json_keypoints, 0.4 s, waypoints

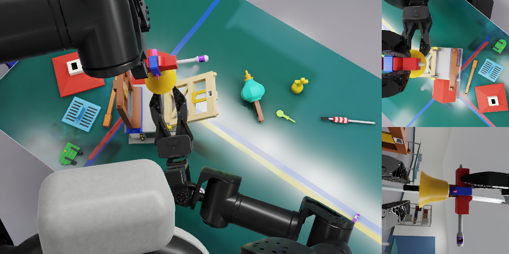R 419 -30 291, 92 21 33, 18 -98 12, 30. L 421 11 405, 8 -5 -100, 98 17 7, 22. Camera 78 -111 1114, 29 2 -96, 6 -100 0
{"right": {"points": [308.6, -55.6, 250.8, 414.3, -5.6, 287.5, 423.4, -54.2, 293.7]}, "left": {"points": [411.4, 17.8, 524.0, 441.7, 14.8, 406.1, 400.6, 7.8, 403.1]}}

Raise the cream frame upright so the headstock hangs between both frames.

{"right": {"points": [309.1, -125.6, 235.2, 400.2, -44.9, 263.7, 427.0, -108.5, 272.9]}, "left": {"points": [417.2, 19.9, 496.0, 435.1, 17.1, 376.9, 415.4, 13.9, 375.7]}}
